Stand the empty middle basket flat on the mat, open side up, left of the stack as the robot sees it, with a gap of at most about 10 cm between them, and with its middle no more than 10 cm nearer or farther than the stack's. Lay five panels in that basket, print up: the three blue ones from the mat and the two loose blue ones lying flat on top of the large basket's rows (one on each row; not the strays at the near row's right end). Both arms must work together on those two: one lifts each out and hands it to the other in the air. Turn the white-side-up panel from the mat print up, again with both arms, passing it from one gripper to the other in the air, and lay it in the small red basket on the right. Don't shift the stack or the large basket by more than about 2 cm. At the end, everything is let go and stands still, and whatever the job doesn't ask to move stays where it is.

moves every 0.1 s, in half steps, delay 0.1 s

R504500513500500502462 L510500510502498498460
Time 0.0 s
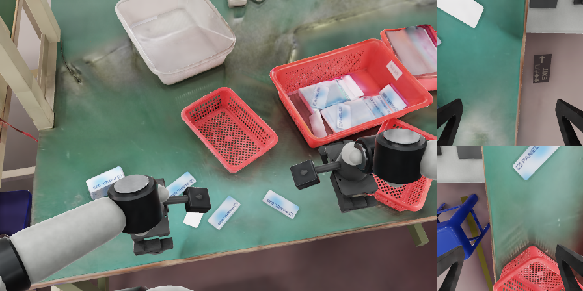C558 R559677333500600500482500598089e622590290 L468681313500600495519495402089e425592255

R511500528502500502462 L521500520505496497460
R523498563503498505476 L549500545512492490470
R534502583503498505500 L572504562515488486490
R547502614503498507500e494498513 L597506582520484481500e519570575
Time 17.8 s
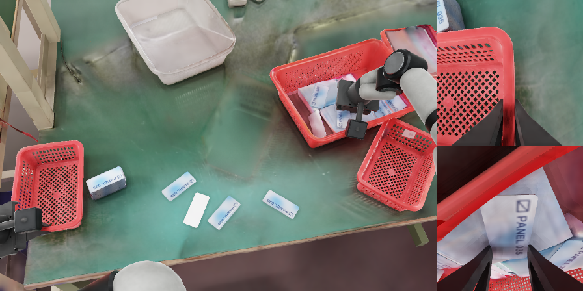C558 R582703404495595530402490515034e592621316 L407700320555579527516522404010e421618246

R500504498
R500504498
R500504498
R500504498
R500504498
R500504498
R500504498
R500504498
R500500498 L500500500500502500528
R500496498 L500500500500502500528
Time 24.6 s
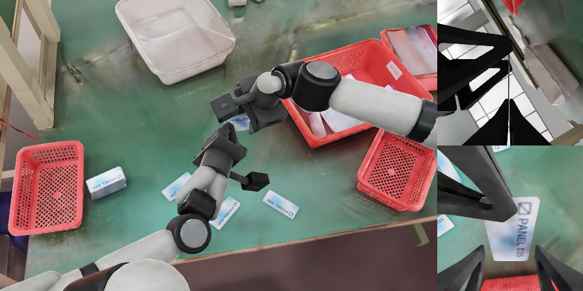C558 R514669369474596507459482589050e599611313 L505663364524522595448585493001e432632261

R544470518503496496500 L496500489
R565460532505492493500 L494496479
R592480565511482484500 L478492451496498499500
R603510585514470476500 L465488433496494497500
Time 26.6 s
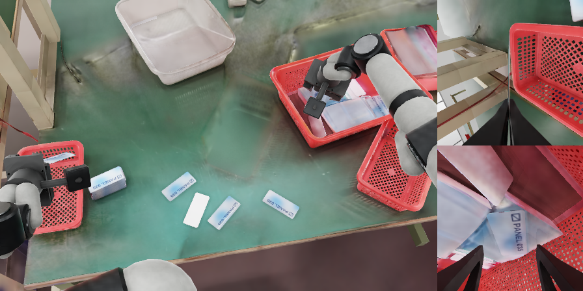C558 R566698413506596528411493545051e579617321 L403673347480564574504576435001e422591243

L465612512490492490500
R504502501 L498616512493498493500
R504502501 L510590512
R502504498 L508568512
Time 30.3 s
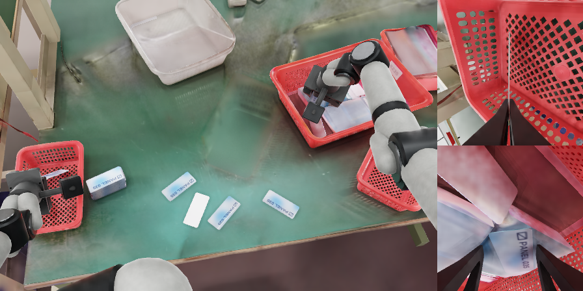C558 R567703412505596526412492547051e573624321 L394700350479569569512572431001e422612251

R500512498
R500512498500500500495
R499512496498500502495
R499510496
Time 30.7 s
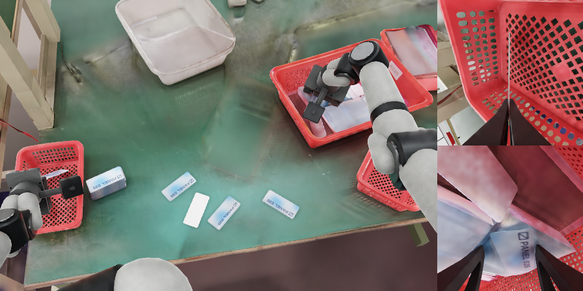C558 R568703413506596527412492547048e573624321 L394700350479569569512572431001e422612251

R497508495
R497508495
R497508495
R497508495498500500495
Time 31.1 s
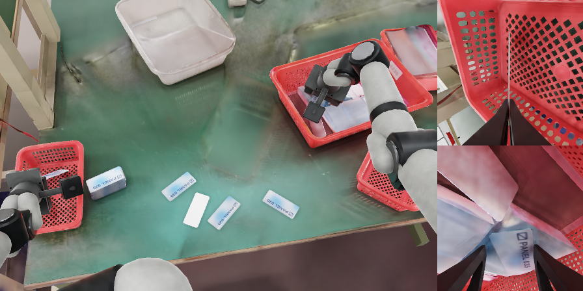C558 R568703413506596527412492547046e572624321 L394700350479569569512572431001e422612251

R497508495498500500495
R497508495
R497508495
R497508495
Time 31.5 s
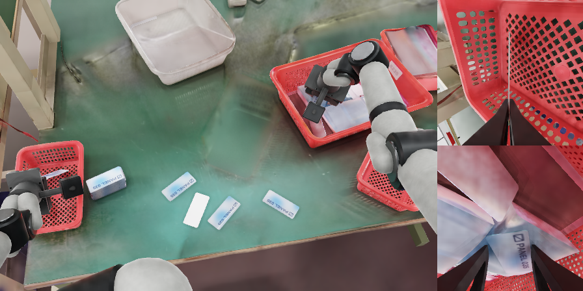C558 R568703413506596527412492547041e572624321 L394700350479569569512572431001e422612251

R497508495
R497508495
R497508495
R497508495
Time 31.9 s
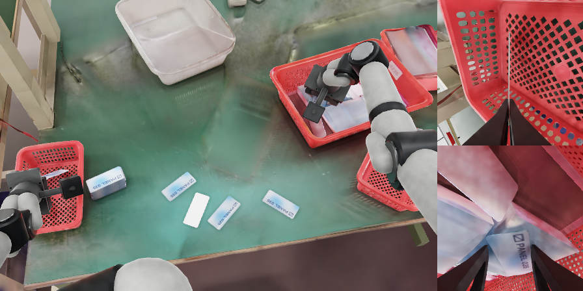C558 R568703413506596527412492547041e572624321 L394700350479569569512572431001e422612251

R497508495
R497506495
R497508495498500502460
R497508495498500502460
R497508495498500502465
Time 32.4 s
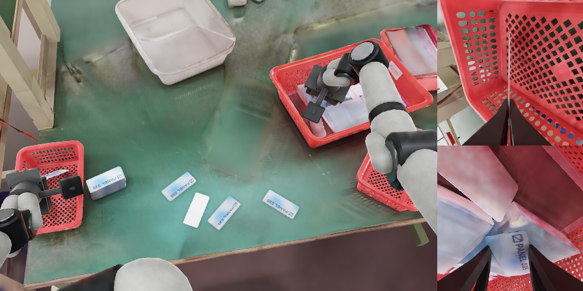C558 R568703413506596527412492547036e572625321 L394700350479569569512572431001e422612251

R497508495498500502465
R497508495498500502465
R497508495
R497508495
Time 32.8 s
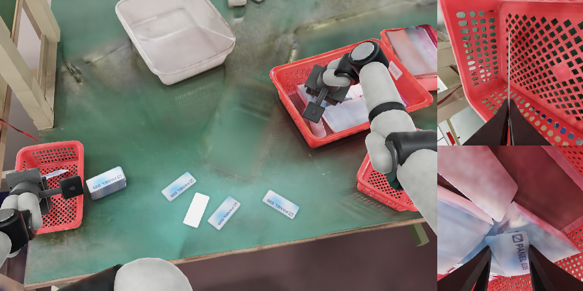C558 R568703413506596527412492547036e572625321 L394700350479569569512572431001e422612251

R497508495
R497508495
R497508495
R499508496
R497508495
R497508495
R497508495
R497508495
R497508495
R497508495
R497508495
R497508495
R497508495
R497508493
R497508495
R497508495
R497508495
R497508495
R497508495
R497508495
R497508495
R497508495
R497508495
R497508495
R497508495
R497508495
R497508495
R497508495
R497508495
R497508495
R497508495
R497508493
R497502495 L500500500500500500530
R497498495 L500500500500500500530
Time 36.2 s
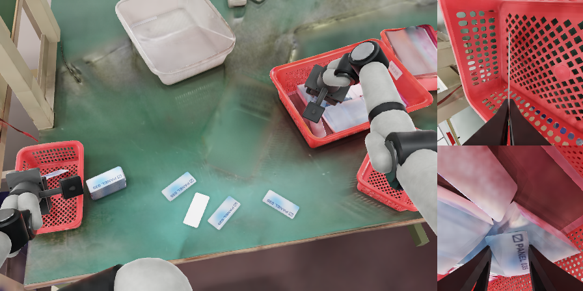C558 R568703413506596527412492548036e572625321 L394700350479569569512572431004e422612251

R497494493 L500500500500500500523
R497488495e520548479 L500500500500500500505
R499484496504490503490e531556475 L503494494
R507486497508482501490e532540479 L504488491
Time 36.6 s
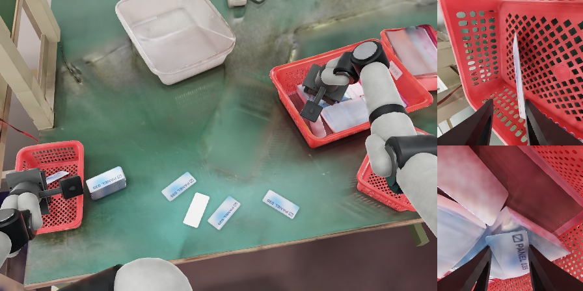C558 R564702413501596527412488546036e573627320 L394700350479569569512572431030e422611251

R517484495509470506490 L506470479
R504466501514458513490 L503454470
R503448507520448516490 L500424476
R505438509524444516490 L495404481
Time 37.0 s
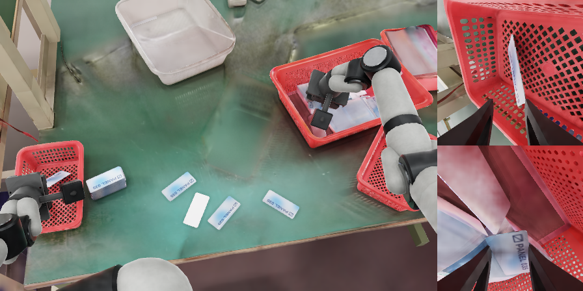C558 R562701409485594531405478522036e581631317 L397695345481571568512571430030e421605248

R509426506522452514490 L494400487
R514426499518460511490e554452495 L492410488
R516422493513478504490e568468484 L494430489
R522420490509496497490 L498444489
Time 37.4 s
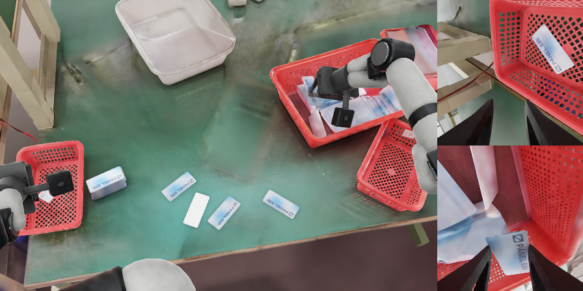C558 R560691407463587533407465487036e590625316 L397678343480569569511572432030e421591243

R525434496507502493490 L499464492
R523462498505502495490 L501476496
R519492497 L500488498
R510496500 L500494498
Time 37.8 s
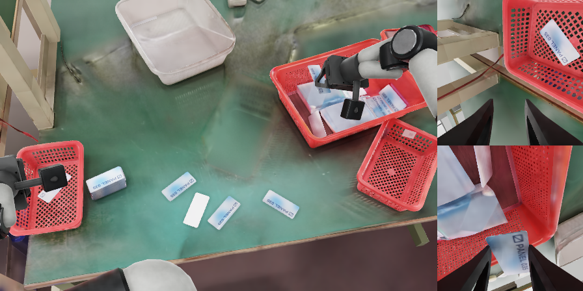C558 R562681405463586536407466485036e598624313 L397672342479569569511572432030e422586241

R509488508
R509486508
R509486508
R509488508
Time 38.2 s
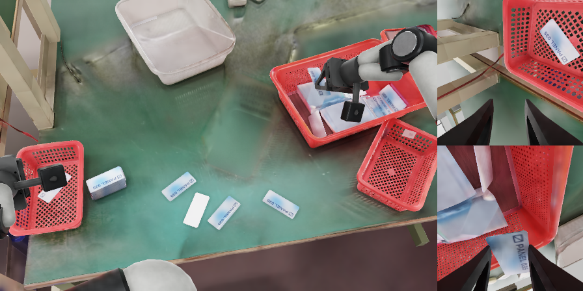C558 R562681405463586535407466485036e599624312 L396671342479569569511572431030e422585241

R507490507
R501492504
R502496502
R502496502
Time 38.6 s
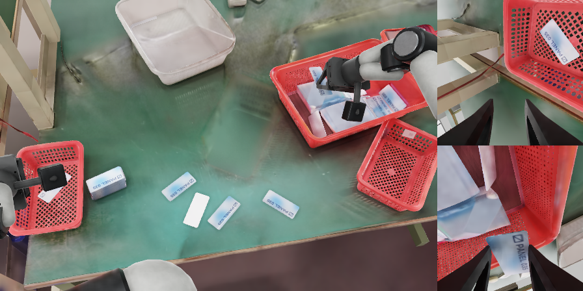C558 R563681405464586536407467485036e599624312 L397671342479569569512572431030e423585241

R502496502
hold
hold
hold
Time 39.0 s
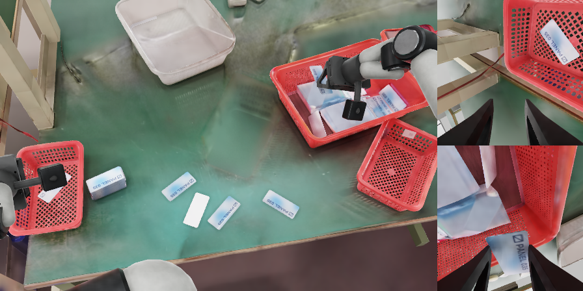C558 R563680405464586536407468485036e599624312 L397671342479569569512572431030e423585241

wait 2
R492494490498498502490 L512500500502504498500
R483490481 L526498503503510496500
R465478457496492501490 L556496506503524492500
R451474434492488501490 L578492510505534493500
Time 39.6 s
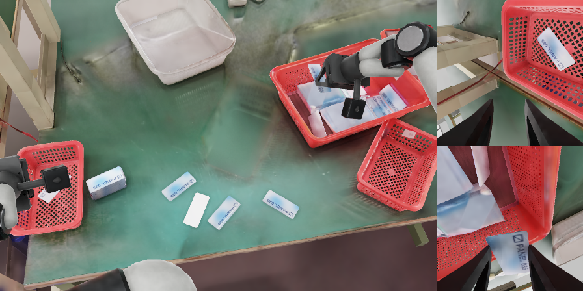C558 R560677403463586535407466484036e601624311 L401671342484570570510572431030e423585241

R433480407490484500490 L608490511508546489500
R425480393490482500490 L628488511509554485500
R421490382488480500490e546478470 L636488510507558483500
R420502380486480500490e537476476 L636488514509558485500
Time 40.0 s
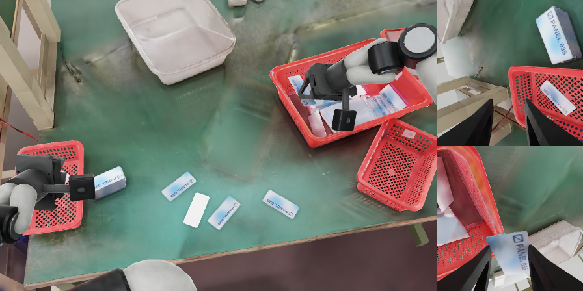C558 R546670385457587525411463474036e608625306 L423669343515567573494574433030e423585241

R423500383488482500490 L642490515509558483500
R421492386490482500490 L644494511507558481500
R421496386490482500490 L642494511507558481500
R425498393490484500490 L636496510507556483500
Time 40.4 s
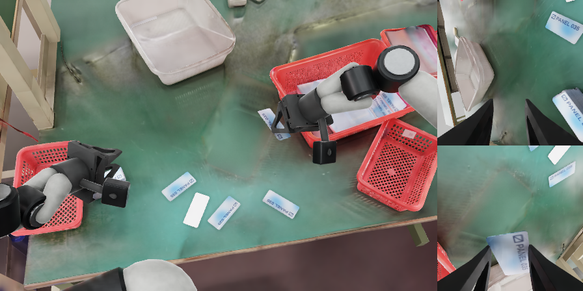C558 R529669361454588511415460465036e613621303 L452666346551559563477580444030e421592245

R440494416491488503490 L639498508507558483500
R449496430494488501490 L640496511507558483500
R467498458496492499490 L632494513507552483500
R475496467496494501490 L624492512507550483500
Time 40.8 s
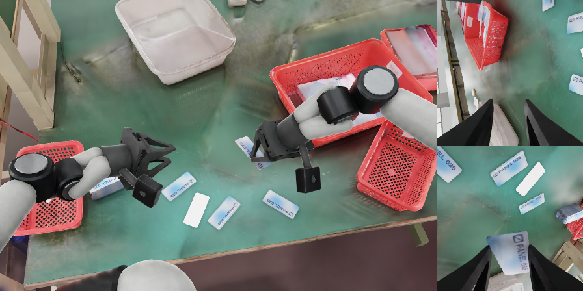C558 R518668345453588503419458460036e613622302 L479664347578549538467585459030e422607256

R488498486 L600492512506540487500
R494502491 L581490514508532489500
R497504495 L553492509505522493500
R497504495 L531496508503512496500
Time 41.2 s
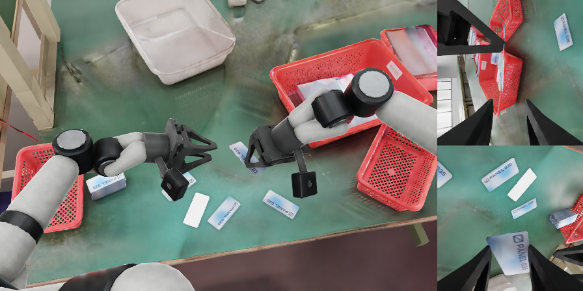C558 R516667343452588501420456459036e612622303 L497663348590540517465589472030e428620268

R497504495 L515498505
R499504496 L501502504
L497504504
L498504502
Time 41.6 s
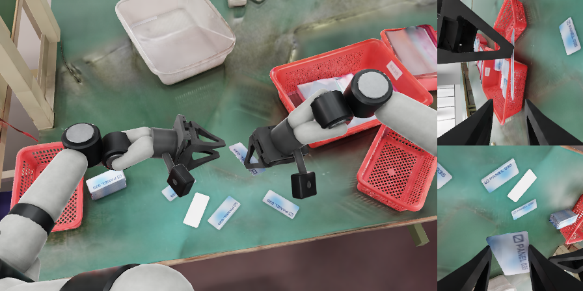C558 R516668343452588501420457459035e612622303 L500662349591539514465590474030e430622271

L498502502
L498502502
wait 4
L510506502
L520512503
L539520509
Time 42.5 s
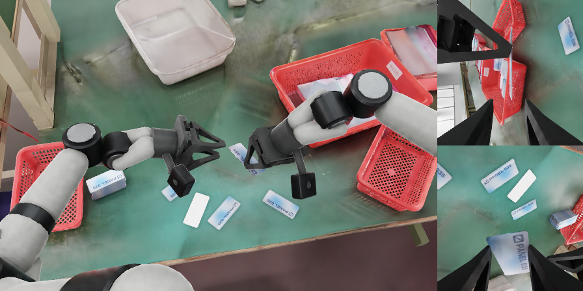C558 R516668343452588501420457459035e612622303 L501663349591540514465590474030e431622271

L551528509
L544526504
L530520501
L512510502500500500471
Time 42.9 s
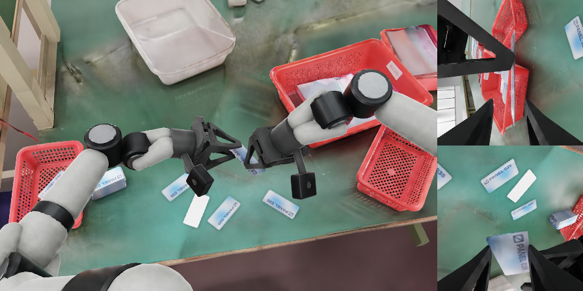C558 R516668343452588501420457459035e612622303 L509666351591539514465590475030e434626273

L504510501498498500470
L500506498498498500484
hold
R498498500500500500471
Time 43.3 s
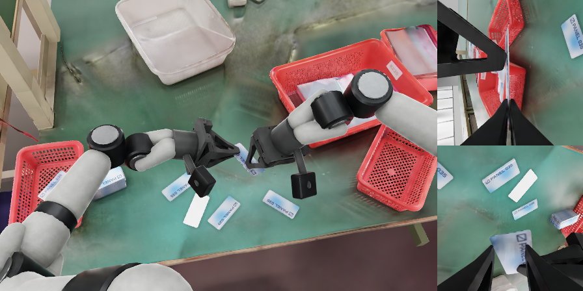C558 R516668343453588501419458460022e612622303 L509668351590541514463589474003e434627274

R491494496500498502487 L508498501
R494496497 L506498499
L504498499
L504498499
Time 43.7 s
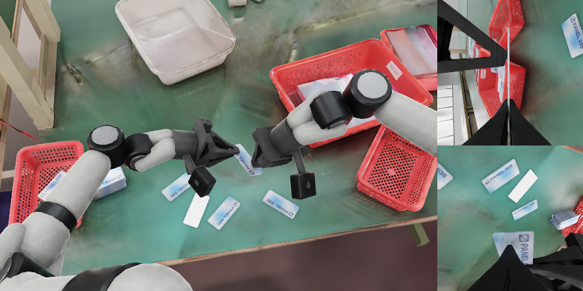C558 R516668343453588501419457459000e612622303 L509668351590541514464589474001e434627274

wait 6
R500500500500500500540
R500500500500500500540
R509492495500500500540
R516482491500500500523
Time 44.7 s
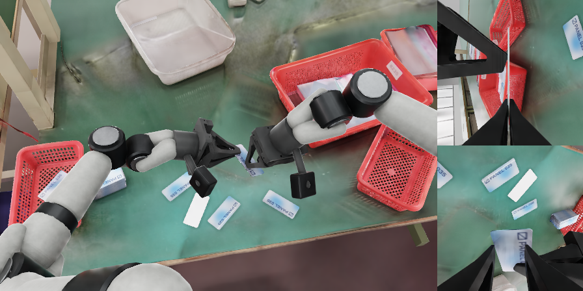C558 R516667343453588501419457459035e613621302 L510668351591540514464590474001e434627274

R533466488496504501509 L488496498
R544456490492510501500 L476494498
R548464504480524500500 L446486495500496502500
R542476516467536502500 L420478492499494504500
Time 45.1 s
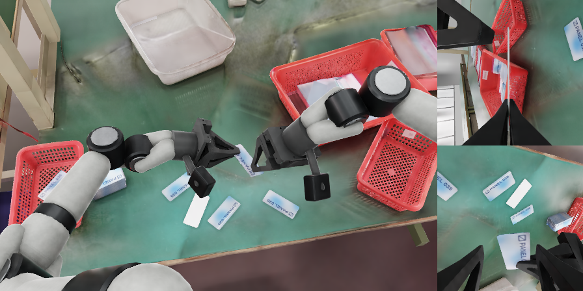C558 R521661338452587496419453466051e617615300 L508667350591539514466590473001e433625272

R540494525455544502500 L383486496498476512500
R541506530447548501500 L365496496497462516500
R539508531445550500500 L349514494493448519500
R535506531445550500500 L347528491491442519500
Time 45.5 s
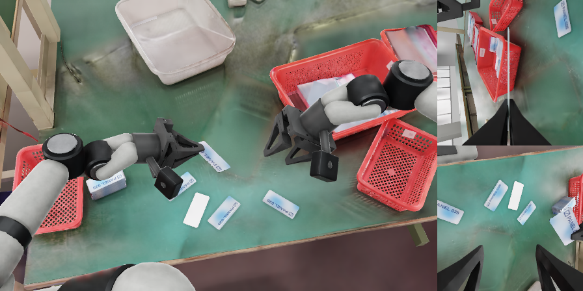C558 R526659342444581482417445508051e620609298 L487664350585544530467588466001e425615263

R535506531445548500500 L352528488491442519500
R535508531445548500500 L352526488491444519500
R534506528445548500500 L350524490490444521500
R534506526445548500500 L351522492491444519500
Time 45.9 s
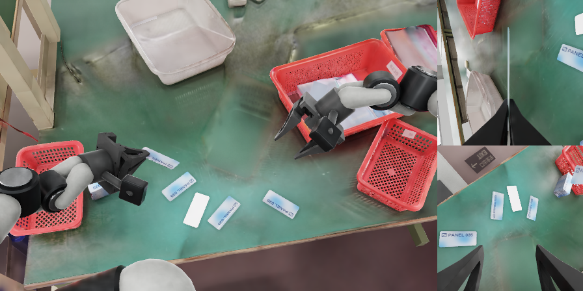C558 R531659347434570472430456556051e621607297 L459668349561555558474582449001e421600250

R536508527445548502500 L353520490491444519500
R536508529445548502500 L355518491491442519500
R534508526447546501500 L358516489493444519500
R531508522449542501500 L357514491493444517500
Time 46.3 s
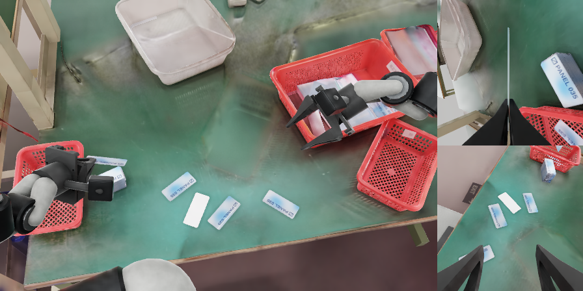C558 R536659353422556472456483588051e622605295 L430673348526564572489576436001e421592244

R525506517459534501500 L357514495493444517500
R524506516467528500500 L353520494493444519500
R516504511478518500500 L374552500493454515500
R514504511488514500500 L405580510494464511500
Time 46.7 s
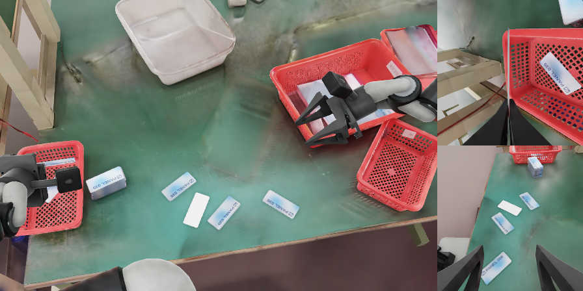C558 R540660356415547475476509597051e623604294 L402677347490568573505574433001e421593244

R509502506494506499500 L453602514493482503500
R508504503 L487606514494496499500
R506502503 L500582514
R506502503 L498562510
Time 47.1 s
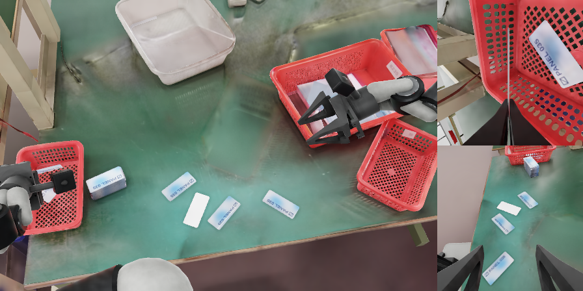C558 R541660357414546476480513597051e623604294 L393694350479569570512572432001e421607250

R506502503 L497540506
R504500503 L496528499
L496514497
L494506497
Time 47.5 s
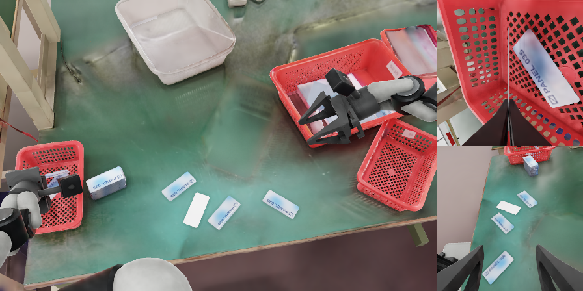C558 R541660357414546476480513597051e623604294 L393701352480569569512572432001e422614252

L492500499
L492500499
L494500499
L494500499
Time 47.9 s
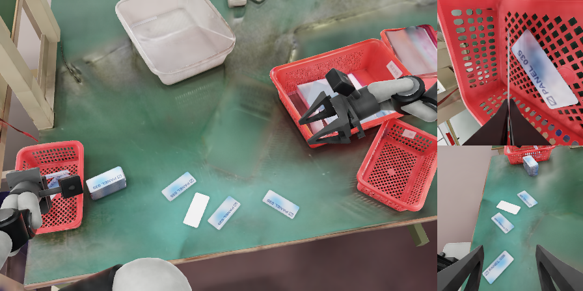C558 R541660357415546476480513597051e623604294 L393702352479569569512572432001e422615252

hold
hold
hold
hold
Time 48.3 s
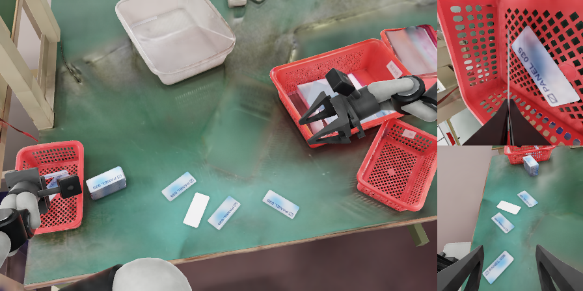C558 R541660357415546476480513597051e623604294 L392701352479569569511572431001e422615252

L500500498500500500530
L500500498500500500530
L500500500500500500523
L502500500500500500505
